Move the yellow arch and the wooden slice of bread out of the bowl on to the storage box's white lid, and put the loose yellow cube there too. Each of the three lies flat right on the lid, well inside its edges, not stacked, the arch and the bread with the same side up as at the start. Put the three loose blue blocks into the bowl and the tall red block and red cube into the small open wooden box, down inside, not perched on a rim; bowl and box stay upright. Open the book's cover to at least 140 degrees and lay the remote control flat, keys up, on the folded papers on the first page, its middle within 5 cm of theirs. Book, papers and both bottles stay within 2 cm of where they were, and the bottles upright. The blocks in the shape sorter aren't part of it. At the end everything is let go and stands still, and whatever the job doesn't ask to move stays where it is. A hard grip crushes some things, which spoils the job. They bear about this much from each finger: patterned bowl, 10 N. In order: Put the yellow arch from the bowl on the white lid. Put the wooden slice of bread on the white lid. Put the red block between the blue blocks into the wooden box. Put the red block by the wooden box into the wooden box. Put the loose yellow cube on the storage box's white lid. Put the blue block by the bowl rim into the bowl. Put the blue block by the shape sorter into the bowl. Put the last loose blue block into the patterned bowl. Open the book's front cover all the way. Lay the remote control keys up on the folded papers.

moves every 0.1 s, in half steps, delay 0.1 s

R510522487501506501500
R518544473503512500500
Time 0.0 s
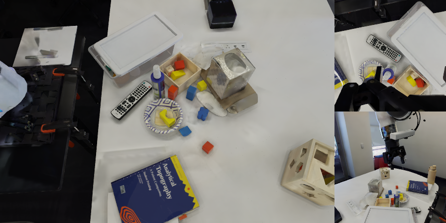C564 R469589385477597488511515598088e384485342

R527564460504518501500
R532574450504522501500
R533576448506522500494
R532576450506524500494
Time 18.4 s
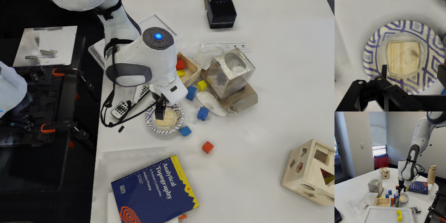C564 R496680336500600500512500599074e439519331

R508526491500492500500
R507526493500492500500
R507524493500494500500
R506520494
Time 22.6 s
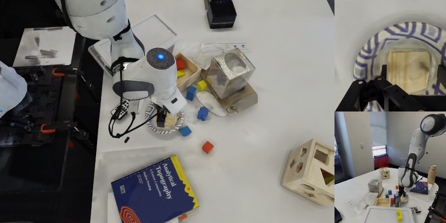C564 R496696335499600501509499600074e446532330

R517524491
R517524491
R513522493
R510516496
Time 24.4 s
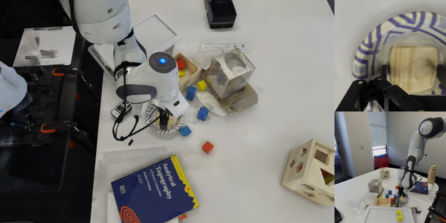C564 R499699334500600500508500600074e447536330

R494498500
R494498500
R496498502
hold
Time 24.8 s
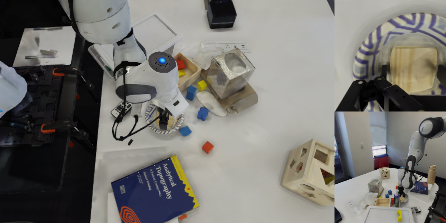C564 R498699334500600500508500600074e447535330

hold
hold
hold
hold
R500500500500502500460
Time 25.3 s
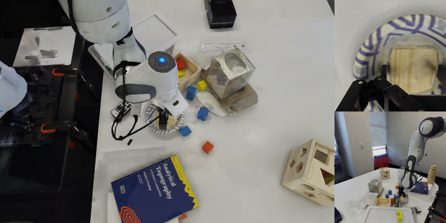C564 R498699334500600500508500600074e447535330

R500500500500502500460
R500500500500500500460
R500500500500500500460
R500502500500500500460
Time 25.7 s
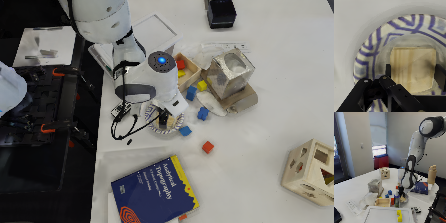C564 R498699334500600500509500600064e447535330

R500502500500500500460
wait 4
R492460500
R482420502
R482376502500496500490
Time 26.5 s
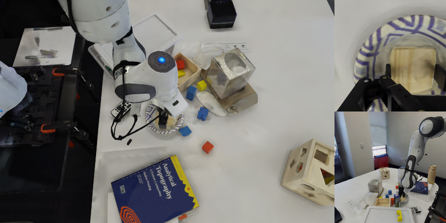C564 R498697334500600500509500600064e445531331

R483346500500494500490
R484330502500490503490
R483326500500486503490
R483328498502484504490
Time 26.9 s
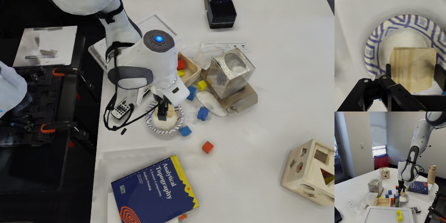C564 R498675335501600499507501600064e436516331

R481332493501482501490
R484336490501482501490
R487338490501482501490
R491340492501484501490
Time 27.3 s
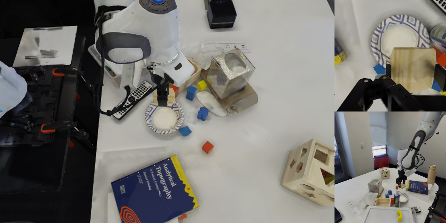C564 R498652335501600499501501600064e421501330

R494340494501484501490
R497340500501484501490
R500340506500482500490
R505354524500480500490
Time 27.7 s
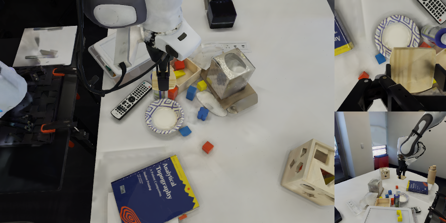C564 R498629336500600500495500600064e406491331

R512366539500480500490
R520410558500480500490
R527450570500480500490
R521490579501482501490
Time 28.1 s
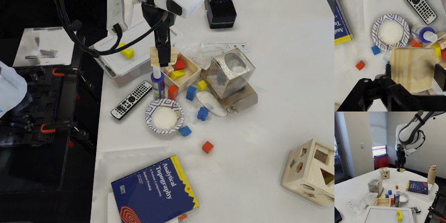C564 R498613344501600499487501599064e396487334

R517512583500486503490
R507522582500488503490
R502524579501490501490
R492524572500492500490
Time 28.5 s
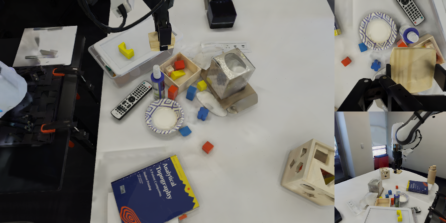C564 R496615357499600500479500598064e396487337

R482524568500492497490
R473530563500492497490
R467536560500490497490
R469544559498490496490
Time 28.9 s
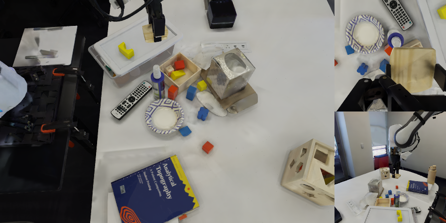C564 R490619367498600500475499597064e397488339

R474548559500492494490
R481556557500492494490
R487562557500492494490
R494566558500492494490
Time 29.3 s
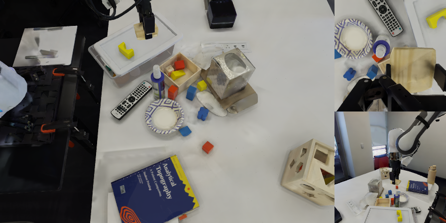C564 R483626376498600500471499596064e398488340

R498570559498492496490
R503572561500492497490
R504574562501492496490
R507576562501492496490
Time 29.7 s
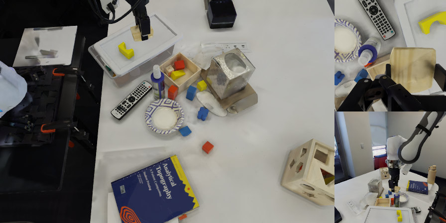C564 R479636383498600499467500595064e405491342

R508576563501494496490
R511578563503494497490
R514578563503492497490
R517578563501492496490
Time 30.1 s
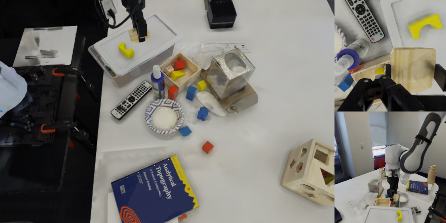C564 R475646392498600499464500593064e412496346

R520580563501492496490
R518582565501492496490
R518580565503492497490
R524562550503494497490
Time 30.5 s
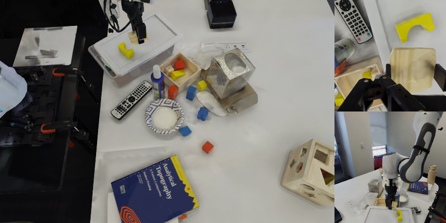C564 R473656399498600499460500592064e420501350

R525558543501496496490
R528552538501496496490
R528550535501496496490
R525544532501496496490
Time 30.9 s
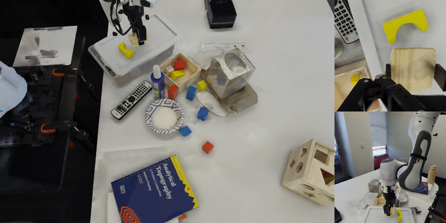C564 R472662404498600499459500591064e424506354

R523540525
R522536518
R520534514
R519532512
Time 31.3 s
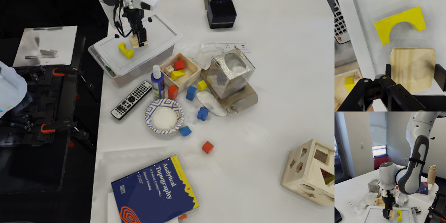C564 R472666405498600499458500591064e426509357

R519530512
R519530512
R519526512
R521522512
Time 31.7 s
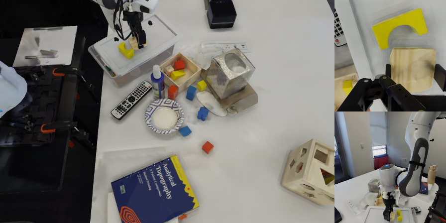C564 R471669405498600499458500591064e427511358

R524516512
R524514512
R524512512
R524512512
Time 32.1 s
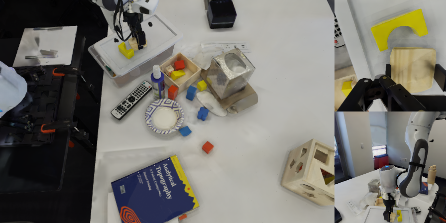C564 R471670406498600499458500591064e428512358

R520512511
R513510507
R507506504
hold
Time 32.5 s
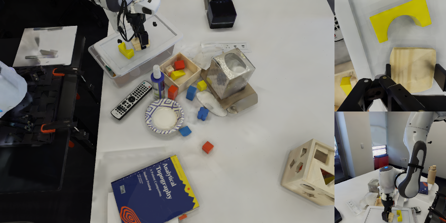C564 R474671407500600500457500590064e429513359

hold
hold
hold
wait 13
R497500497500500500514
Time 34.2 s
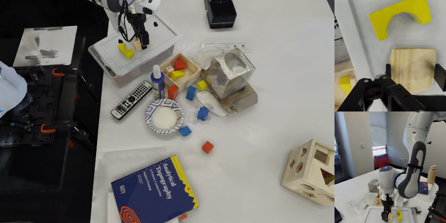C564 R474671407500600500457500590064e429513359

R497500497500500500510
R497500497500500500510
hold
hold
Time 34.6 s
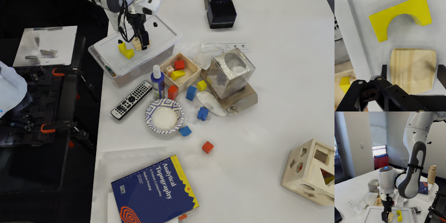C564 R473672407500600500457500590074e429513359

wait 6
R503458489500504500500
R505418474500508500500
R527394443500520500500
R542382413499530501500
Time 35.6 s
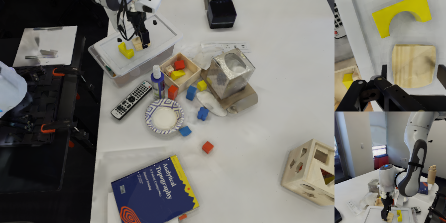C564 R476665405502600501461500592074e426509356

R550388396499534504500
R550398390500534506500
R539420402502530507495
R531438416502526507495
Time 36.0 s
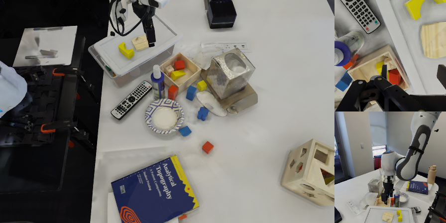C564 R487650390503600500480501598072e420501347

R525454427500524508495
R526464433500524508500
R530472431502524507500
R538478428502524507500
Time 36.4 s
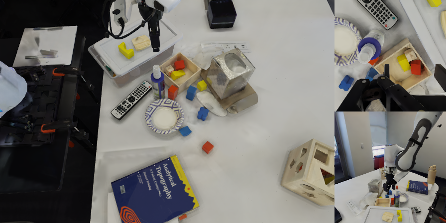C564 R492644378503600499494501600067e416497342

R544486426502524507500
R548492424502524507500
R551502427503524506500
R551510430504524507500
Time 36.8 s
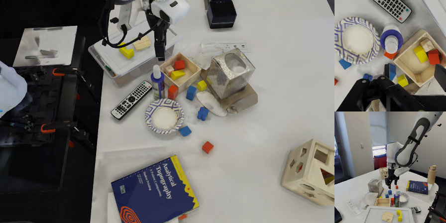C564 R498642366503600498507502600067e416497339

R551520432504524507500
R554530435504524507500
R555538437504522507495
R557544438504524507495
